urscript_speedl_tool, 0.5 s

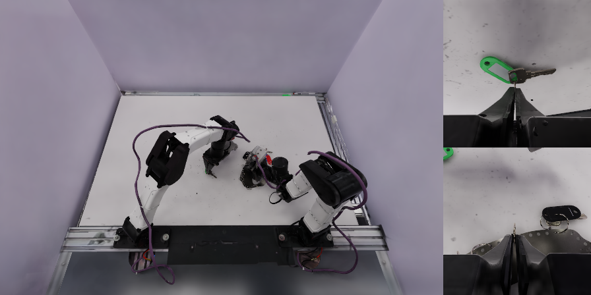R 112 832 400, -72 35 60, 64 0 77, 2. L -53 822 385, -13 98 -13, 75 1 -66, 3. Camera 854, 0 86 52, 100 0 0

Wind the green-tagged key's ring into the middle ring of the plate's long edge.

speedl(in_tool([0.000, 0.000, 0.000, 0.00, 0.00, 0.00]), a=5) # right
rq_move(255) # right
speedl(in_tool([-0.001, 0.000, 0.002, 0.00, 0.00, 0.00]), a=5) # left
rq_move(255) # left
